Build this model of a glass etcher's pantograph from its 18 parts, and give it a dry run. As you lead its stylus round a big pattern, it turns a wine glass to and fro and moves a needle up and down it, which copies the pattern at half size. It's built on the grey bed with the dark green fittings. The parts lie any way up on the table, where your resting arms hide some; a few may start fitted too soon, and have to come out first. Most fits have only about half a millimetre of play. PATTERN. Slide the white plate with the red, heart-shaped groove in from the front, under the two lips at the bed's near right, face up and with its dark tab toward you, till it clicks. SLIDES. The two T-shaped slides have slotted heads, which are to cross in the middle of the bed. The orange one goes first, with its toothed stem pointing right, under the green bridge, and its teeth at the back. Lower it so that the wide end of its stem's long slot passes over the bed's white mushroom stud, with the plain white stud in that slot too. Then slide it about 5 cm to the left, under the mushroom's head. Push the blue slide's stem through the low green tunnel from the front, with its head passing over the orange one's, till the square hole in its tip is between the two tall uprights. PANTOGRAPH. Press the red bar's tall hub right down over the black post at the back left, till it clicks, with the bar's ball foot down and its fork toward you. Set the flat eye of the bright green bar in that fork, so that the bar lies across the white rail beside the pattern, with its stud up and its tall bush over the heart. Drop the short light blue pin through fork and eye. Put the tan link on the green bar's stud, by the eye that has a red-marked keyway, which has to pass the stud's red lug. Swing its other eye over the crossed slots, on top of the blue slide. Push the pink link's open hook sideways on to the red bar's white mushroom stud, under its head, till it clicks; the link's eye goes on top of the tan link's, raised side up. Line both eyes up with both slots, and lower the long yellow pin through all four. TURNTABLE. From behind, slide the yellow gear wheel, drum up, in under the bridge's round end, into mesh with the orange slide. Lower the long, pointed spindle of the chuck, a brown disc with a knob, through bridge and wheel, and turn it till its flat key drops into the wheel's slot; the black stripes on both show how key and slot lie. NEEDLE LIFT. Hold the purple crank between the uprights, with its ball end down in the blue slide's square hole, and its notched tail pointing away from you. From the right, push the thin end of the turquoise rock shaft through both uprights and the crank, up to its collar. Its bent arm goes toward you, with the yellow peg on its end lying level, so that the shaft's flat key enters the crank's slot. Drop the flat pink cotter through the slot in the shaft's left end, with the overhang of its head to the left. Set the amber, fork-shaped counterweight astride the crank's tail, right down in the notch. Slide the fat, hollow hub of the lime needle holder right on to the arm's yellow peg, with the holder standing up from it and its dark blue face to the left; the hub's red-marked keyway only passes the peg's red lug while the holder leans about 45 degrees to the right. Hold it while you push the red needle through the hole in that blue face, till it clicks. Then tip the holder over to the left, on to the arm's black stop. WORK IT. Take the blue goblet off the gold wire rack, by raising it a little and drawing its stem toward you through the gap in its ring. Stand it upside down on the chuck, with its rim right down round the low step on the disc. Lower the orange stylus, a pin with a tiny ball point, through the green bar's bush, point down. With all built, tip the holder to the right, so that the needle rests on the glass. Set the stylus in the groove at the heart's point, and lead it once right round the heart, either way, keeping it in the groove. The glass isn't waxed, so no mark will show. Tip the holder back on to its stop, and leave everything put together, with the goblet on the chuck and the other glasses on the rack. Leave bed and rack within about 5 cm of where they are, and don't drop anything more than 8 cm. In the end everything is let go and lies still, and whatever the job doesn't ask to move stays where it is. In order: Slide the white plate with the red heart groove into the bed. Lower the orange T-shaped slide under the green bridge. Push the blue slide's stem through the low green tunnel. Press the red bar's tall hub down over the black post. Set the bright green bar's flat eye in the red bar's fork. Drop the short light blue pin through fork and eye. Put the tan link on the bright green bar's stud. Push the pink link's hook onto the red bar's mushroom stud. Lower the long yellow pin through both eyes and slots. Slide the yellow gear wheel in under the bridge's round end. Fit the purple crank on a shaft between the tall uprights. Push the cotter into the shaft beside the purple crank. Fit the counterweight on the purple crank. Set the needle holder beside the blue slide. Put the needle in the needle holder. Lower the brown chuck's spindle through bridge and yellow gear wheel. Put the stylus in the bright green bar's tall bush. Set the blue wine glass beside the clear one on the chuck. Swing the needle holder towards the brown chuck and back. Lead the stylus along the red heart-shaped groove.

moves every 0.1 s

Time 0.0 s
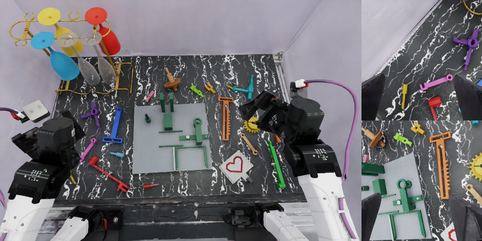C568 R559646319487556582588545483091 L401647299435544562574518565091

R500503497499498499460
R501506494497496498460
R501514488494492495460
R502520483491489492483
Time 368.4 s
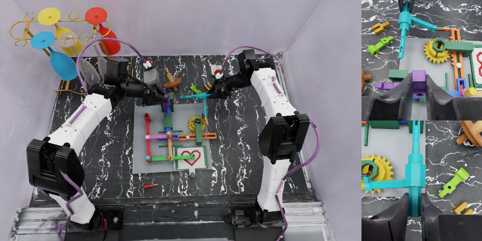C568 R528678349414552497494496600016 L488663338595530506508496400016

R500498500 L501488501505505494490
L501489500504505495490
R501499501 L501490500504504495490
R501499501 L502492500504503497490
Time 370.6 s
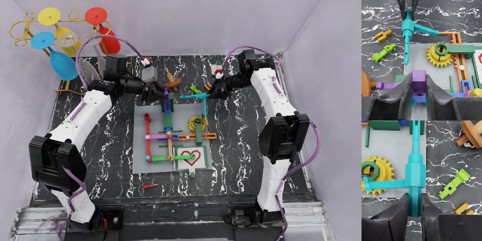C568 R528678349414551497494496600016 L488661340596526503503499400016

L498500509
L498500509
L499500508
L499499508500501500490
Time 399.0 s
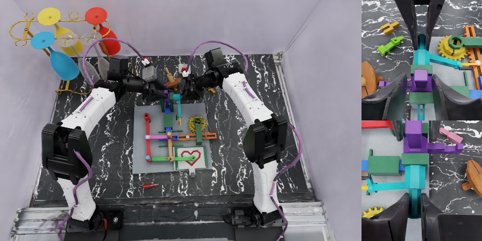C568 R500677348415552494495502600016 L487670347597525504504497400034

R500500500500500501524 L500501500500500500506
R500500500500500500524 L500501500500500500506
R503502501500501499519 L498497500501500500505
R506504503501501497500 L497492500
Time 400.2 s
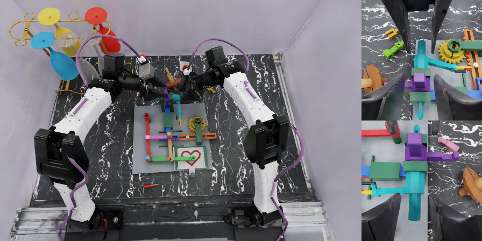C568 R499674348412548494494501600040 L485664346597524506505501400040

R519489498501504496500 L498495502
R517491498501503496500 L498495502
R516493498501503496500 L498495502
R516494498501503496500 L498495502
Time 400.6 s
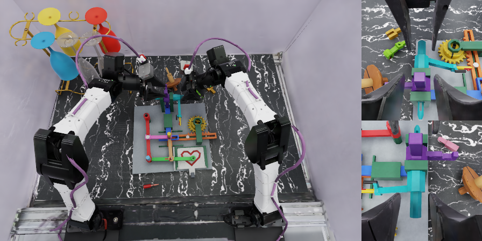C568 R500673347412548495494501600040 L485664346597524506506501400040

R515494499501503496500 L498496501
R515494499501503496500 L499497501
R514495499501503496500
R511498500501502496500
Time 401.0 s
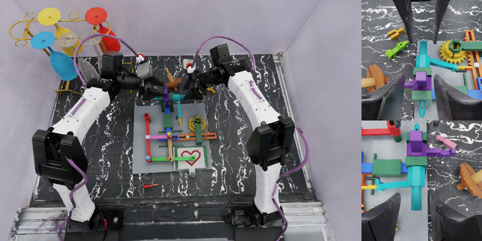C568 R503670347413548497496500600040 L485663347597524507506502400040

R506503499500502497500
R502506500
R500507500
R498502502
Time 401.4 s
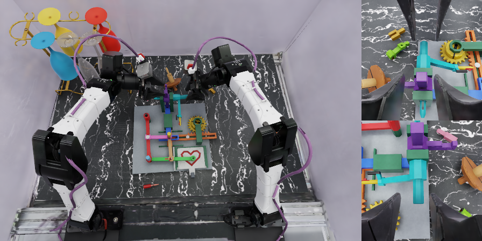C568 R504671347414551498497500600040 L485663347597523507506503400040

R498500502
R498500502
R498500502
R498500502
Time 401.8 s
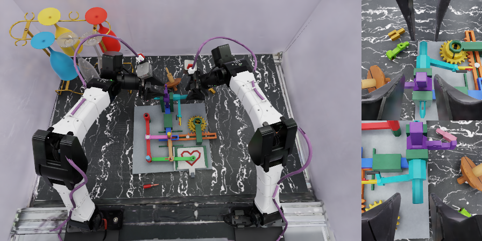C568 R504671347414551498497500600040 L485663347597523506506503400040

R498500501
hold
hold
hold
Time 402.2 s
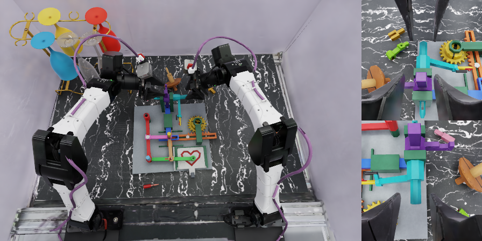C568 R504671348414551498497499600040 L485663347597523506506503400040

hold
hold
L500494500499498501492
L500486500498496502492
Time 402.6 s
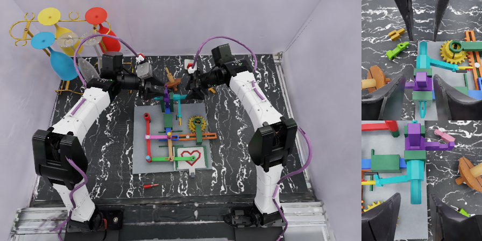C568 R504671348414551499498499600040 L485663347597523506506503400036

L499470501497491504494
L498455502496486506500
L494442505494480508500
L492433508494476510500
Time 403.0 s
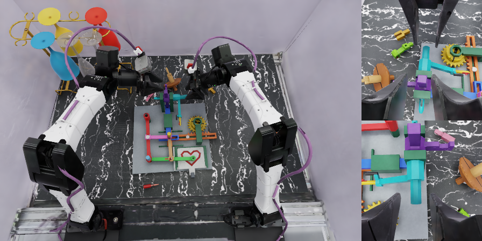C568 R504671348414551498498499600040 L483652347595527515515502401032

L485447511492473511500
L478466513489471512500
L468499516486470513500
L463520521485469513500
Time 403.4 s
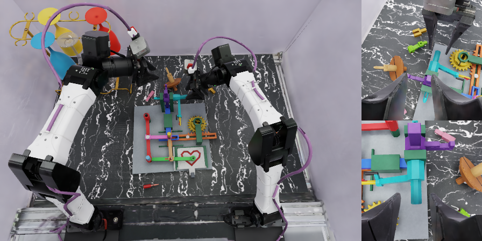C568 R504671348414551498498499600040 L479640350587536533535501406032

L468523518488475510500
L469528517491477509500
L469535516492478508500
L468540517493478509500
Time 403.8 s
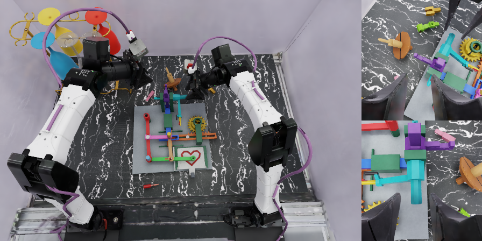C568 R504671348414551498498499600040 L472650352577547542550495414032

L470539520496478508500
L473537521498478508500
L475537521499479507500
L480522519501483505500
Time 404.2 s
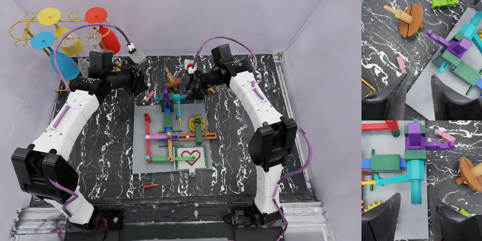C568 R504671348414551498498499600040 L467665353567556549562493422032

L483521519502483505500
L485526519502482505500
L485532518501482506500
L487536516500482506500
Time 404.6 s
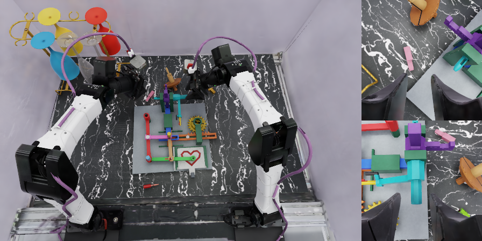C568 R504671348414551498498499600040 L463674355558560555571495430032

L490532517501483505500
L494532516501484505500
L497525514500487504500
L498525513500488503500
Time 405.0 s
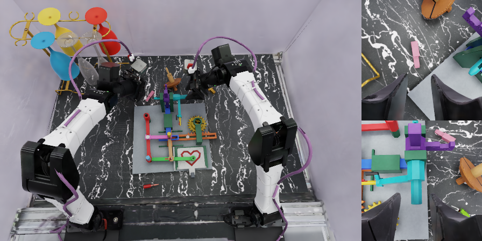C568 R504671348414550498498499600040 L461680356551562560577498437032

L497524512500489503500
L497525510499490503500
L498525509499490503500
L499522509499491503500
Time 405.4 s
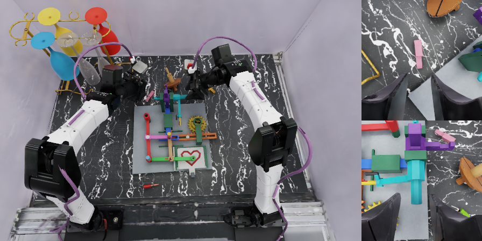C568 R504671348414550498498499600040 L461684357547563562580499440032

L499522508499491503500
L499521508499492502500
L498522508499492502500
L498521507498492502500
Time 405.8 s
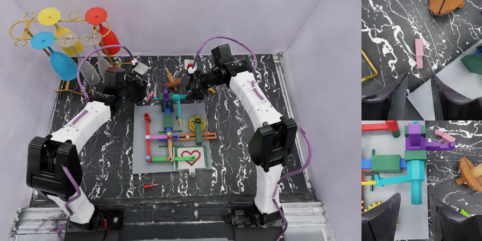C568 R504671348414550498498499600040 L461686357544564563582500443032

L499518507499493502500
L499515507499494502500
L500513507499494502500
L499512507499494502500
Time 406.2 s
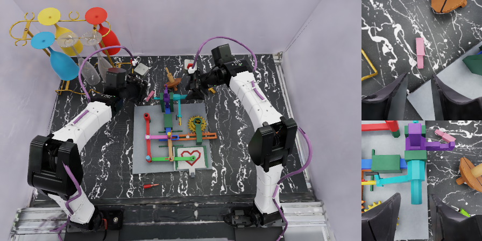C568 R504671348414550498498499600040 L461688358543564563583500444032

L499512507499495502500
L499511506499495501500
L500509506500496501500
L500503505501497500500
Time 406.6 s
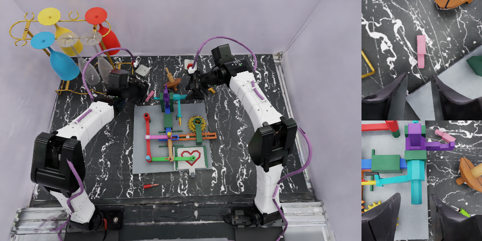C568 R504671348414550498498499600040 L460691358540566563584500446032

L500497505
L500495504
L500496502
L500497501
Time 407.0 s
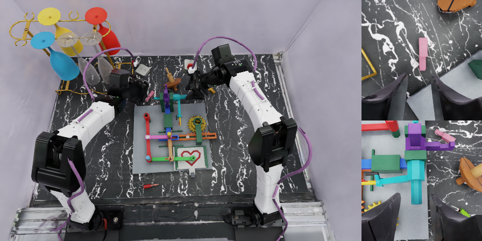C568 R504671348414550498498499600040 L460691359539565565585501448032

L500498500
L500498500
L500498500
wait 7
L500502501
L501505502499500500500
L501511503498500501500
L502517505
L503523506497500501500
L504524508497500501500
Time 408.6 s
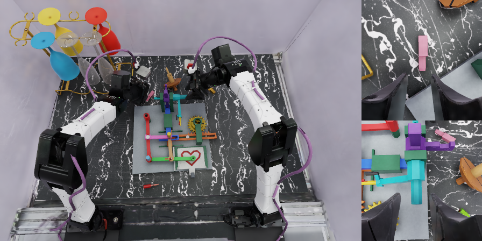C568 R504671348414550498498500600040 L460696359539567563585500448032

L506521510
L509517511499500500500
L508510509
L509509508
